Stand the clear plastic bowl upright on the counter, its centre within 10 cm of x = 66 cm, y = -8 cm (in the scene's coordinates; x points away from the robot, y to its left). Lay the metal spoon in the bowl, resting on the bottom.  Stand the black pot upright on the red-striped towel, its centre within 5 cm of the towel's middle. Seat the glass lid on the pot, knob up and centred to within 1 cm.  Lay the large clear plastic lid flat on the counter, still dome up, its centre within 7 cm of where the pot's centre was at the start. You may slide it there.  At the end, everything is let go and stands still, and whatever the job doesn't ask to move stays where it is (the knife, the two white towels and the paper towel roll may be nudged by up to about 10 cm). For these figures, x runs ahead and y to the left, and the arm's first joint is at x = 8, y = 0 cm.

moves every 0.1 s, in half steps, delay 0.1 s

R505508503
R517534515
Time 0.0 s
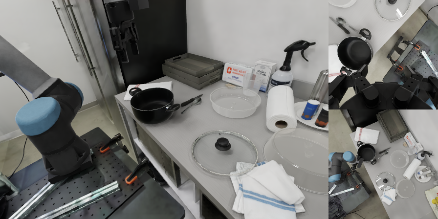C534 R463542390500600498478499402085

R531572530
R542618551
R544664571
R536704587502502501500
R517732596
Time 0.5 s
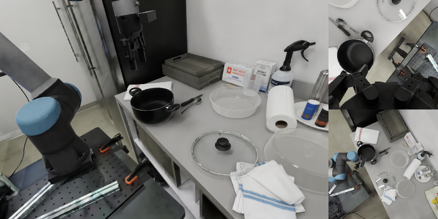C534 R469553396501600499478499402085

R503686576
R481692577
R460692574
R442696570501502503500
R429688564
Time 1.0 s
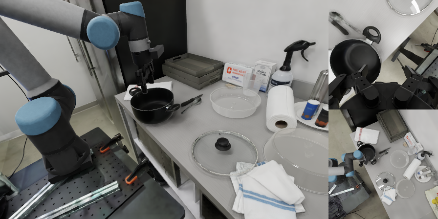C534 R470583408501600499477500403085

R425664551
R434624535
R453582520
R468550511
R479528504
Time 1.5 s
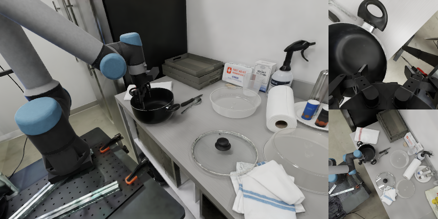C534 R462605416501600500477500403085

R486516501
R488510500
R491506499
R494506499
R496504500
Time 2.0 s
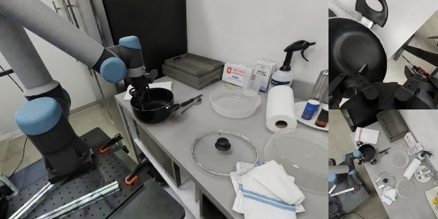C534 R460607416501600500477500403085

hold
hold
hold
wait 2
R500510500502500501460
R500522500502500501460
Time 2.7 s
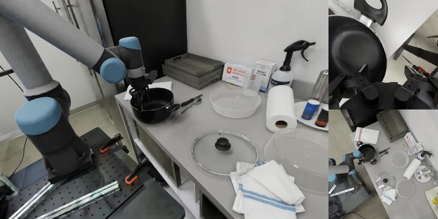C534 R459608416500600499477499403085

R500534500502500501460
R501542498
R501540498500500500470
R501542498500500500484
R501544498500500500495
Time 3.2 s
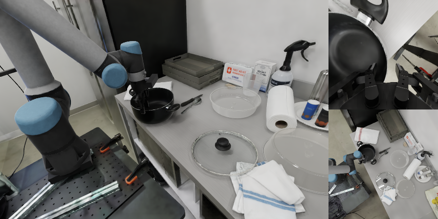C534 R459612416500600500477500403045

R499546497500500500495
R499546497
R499542497
R501532498
R501522498
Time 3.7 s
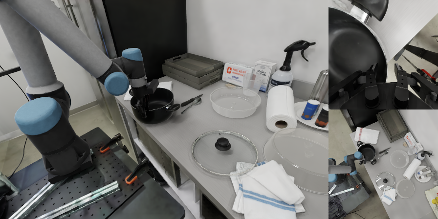C534 R459619416500600500477500403040

R501514498500500500460
R501508498500500500460
R500504500500500500460
R500504500
R500502500500500500474
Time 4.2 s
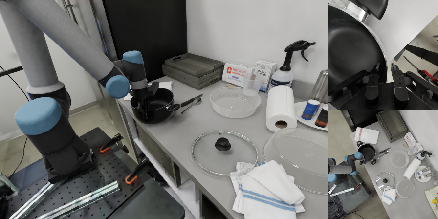C534 R459621416500600500477500403018

R500500500500500500489
R500488500
R498476499
R498464499
R501454498
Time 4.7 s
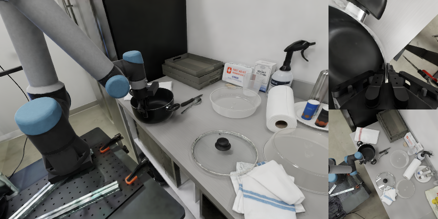C534 R459620416499600500477500403003

R504448500
R504446500
R506444501
R508450502
R507460504
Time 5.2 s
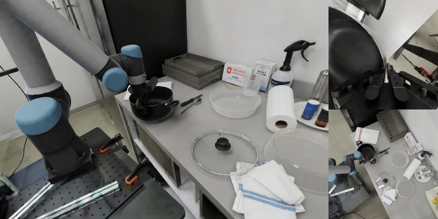C534 R458614416498600500477499403004

R507470504
R507480504
R507486504
R507488504
R507490504
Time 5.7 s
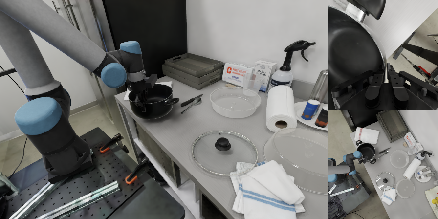C534 R458611416498600500477499403004

R507490504
R505492503
R503496502
hold
hold
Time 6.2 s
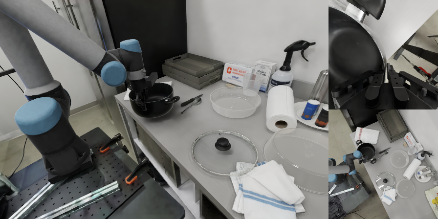C534 R459610416500600500477500403004

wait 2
R503500511500498500496
R516496547500492500496
R531492600500482500496
R539490664500470500496
R536492727500460500496
R518500777500454500496
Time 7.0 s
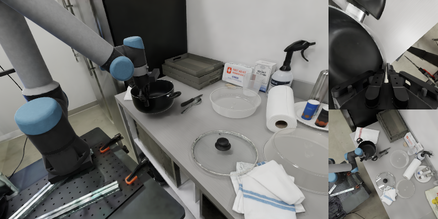C534 R463608426500600500483500401004

R505504727499462502496
R481512741499462502496
R460520737499464502496
R444524728499466502496
R444524690499470502496
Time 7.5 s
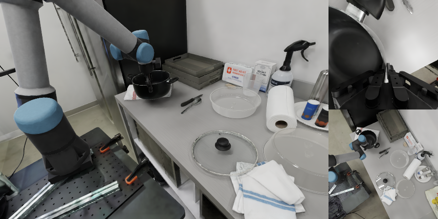C534 R463608463500600500504500400004

R455520632499480502496
R469514579500488500496
R482510541500494500496
R490508520
R495506509
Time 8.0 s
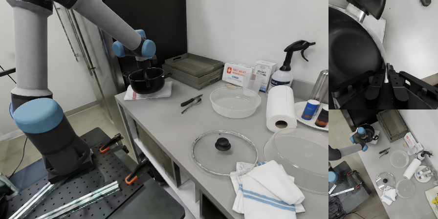C534 R457610483500600501514501401004

R498506503
R500504500
hold
hold
hold
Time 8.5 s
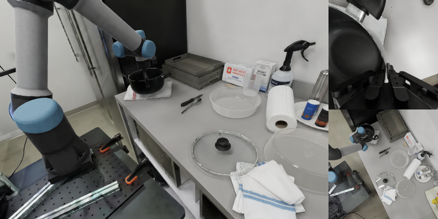C534 R457611484500600500515500401004

hold
R501512498
R501524498
R499536497
R499544497
R499540497
R498534496
R498524496
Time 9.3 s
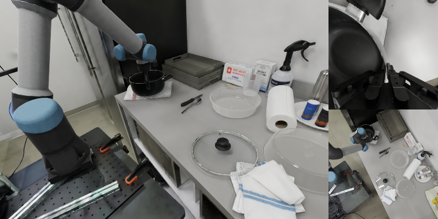C534 R457616484500600501515501401004

R498518496
R498514496
R498512496497500501520
R498508496497500501520
R498506496497500501520
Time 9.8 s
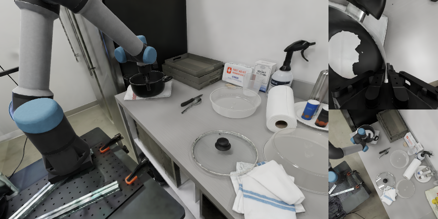C534 R457618484500600501515501401003

R498504496499500502520
R496492495499500502535
R496480495499500502526
R497470498499500502526
R498458499500500500540
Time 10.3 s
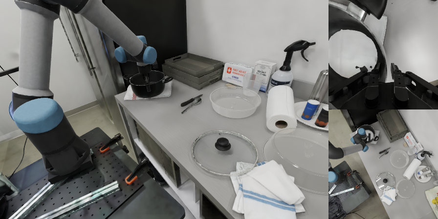C534 R457618483500600500515500401031

R500450500500500500530
R500446500500500500519
R500444500500500500518
R500444500500500500505
R500444500
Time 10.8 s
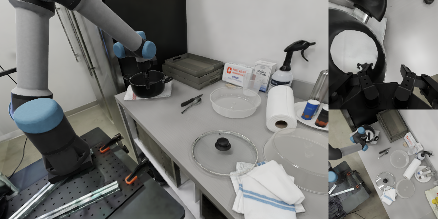C534 R457612483499600500515500401067

R500450500
R502462501
R502472501
R502482501
R500488500
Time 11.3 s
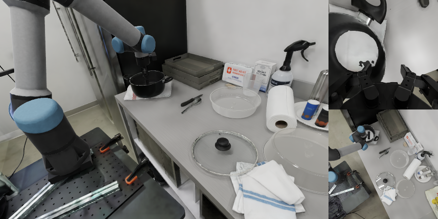C534 R457606483499600499515499401067

R500490500
R500492500
R500494500
hold
hold
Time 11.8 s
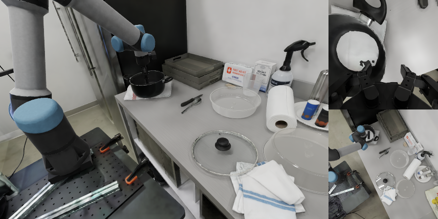C534 R457605483500600500515500401067

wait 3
R513504494
R553508474501502498500
R611512441499504497500
R677520396500506496500
R735528343499508495500
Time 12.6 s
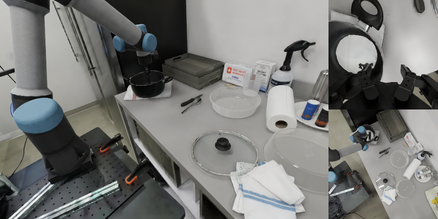C534 R463604481500600500514500401067

R697526362498506496500
R725532316496508495500
R664526356497506498500
R694530302495508497500
R644526342497506498500
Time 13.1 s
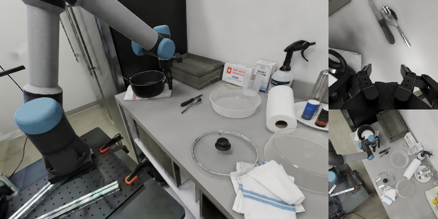C534 R494607459503600500510499401067

R674532280494508499500
R630528324496506500500
R651532262494508499500
R611526312496508500500
R622530256494508499500
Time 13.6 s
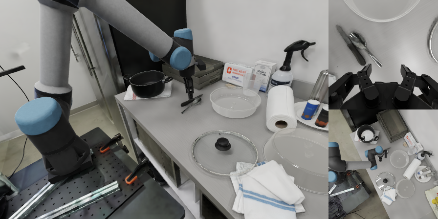C534 R519610431505600497507497400067

R589526310496508500500
R592530261493508500500
R587532232493508500500
R565528280495506501500
R553528273495508501500
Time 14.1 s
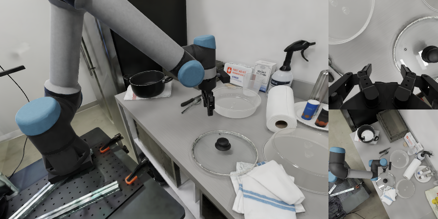C534 R535612397506600494502494400067

R537526296495506501500
R523522330496506502500
R512518379
R505516426
R499514460
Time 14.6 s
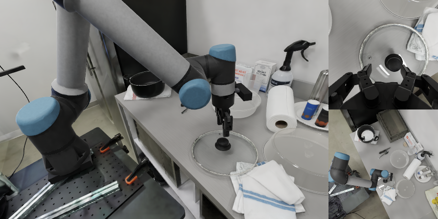C534 R541614369506600492499492400067

R497512482
R496510491
R496510495
R495510497
R496508500
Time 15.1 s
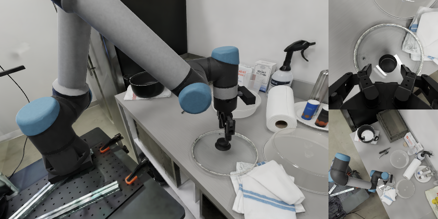C534 R541615365505600492499492400067

R497504501
hold
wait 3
R494506494499500497500
R488514488501500494500
R488514488501500494500
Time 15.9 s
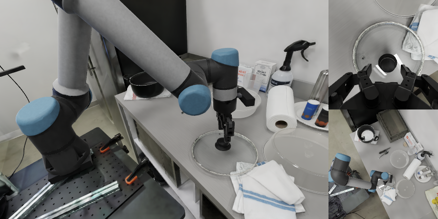C534 R540616365505600492499492400067

R492522490
R497528493
R501536494
R503544495
R503544495
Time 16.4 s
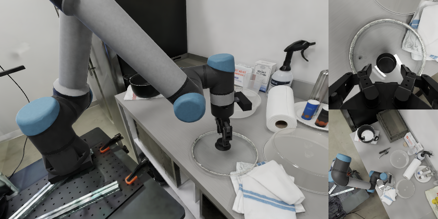C534 R539620364507599492499492400067

R502534497
R501524498
R501514498500500500460
R500508500500500500460
R500506500500500500460
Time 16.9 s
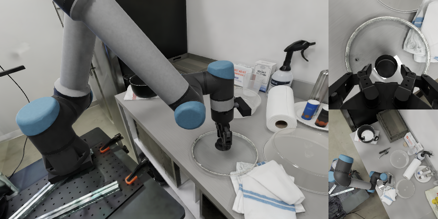C534 R540625363507599492499492400067

R500504500
R500502500500500500460
R500500500500500500460
R500488500500500500460
R500476500500500500460
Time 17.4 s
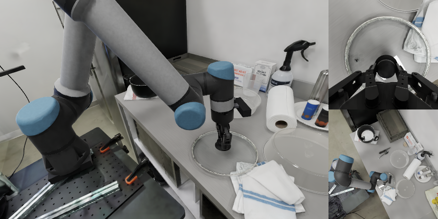C534 R540625363507599492499492400042

R499464502
R499454502
R502452501
R503448502
R503446502
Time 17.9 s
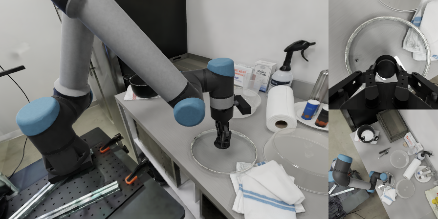C534 R539622363506599492499492400042

R505442503
R505438503
R505444503
R506454501
R506466501
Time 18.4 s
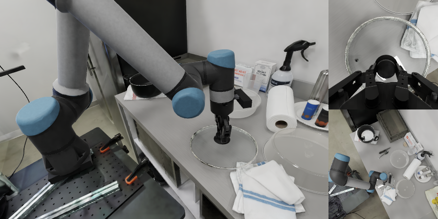C534 R538616364506600492499492400042

R508474502
R508480502
R509482501
R509484501
R507486500
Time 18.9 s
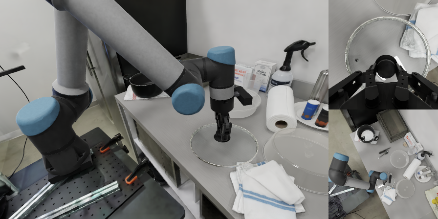C534 R538614364506600492499492400042

R504488500
R503494499
hold
hold
hold
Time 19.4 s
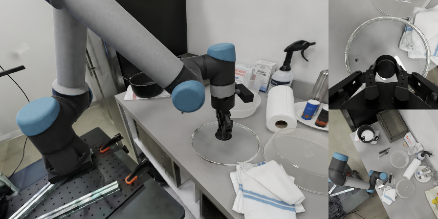C534 R539612364507599492499492400042

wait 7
R500500512
R503496546502496501490
R506488599502492501490
R508476666504488500490
R499464735506484501490
R497468703506486501490
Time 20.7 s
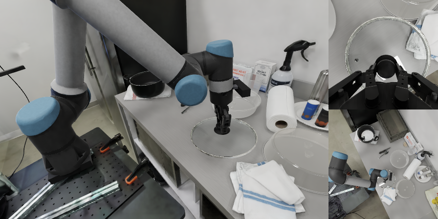C534 R540611374508599493501493400042

R479460751505484503490
R451450798505482503490
R455458746505484503490
R420448795505482503490
R432462721505486503490
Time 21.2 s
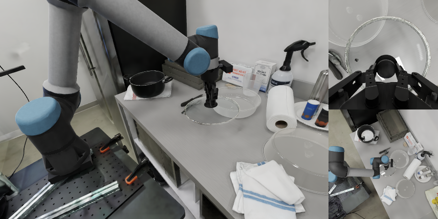C534 R537604411507600496510495401042

R393450770504482505490
R413462707502486504490
R366450758504482505490
R390460698502486504490
R340448742503484507490
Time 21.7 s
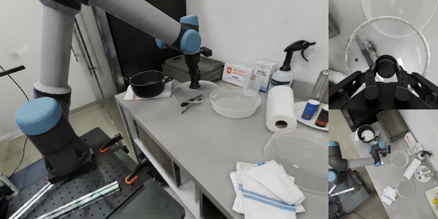C534 R523598447506600498518497402042

R371460684502488504490
R320448721501484505490
R357460668502488504490
R308450695501484505490
R349462645501488505490
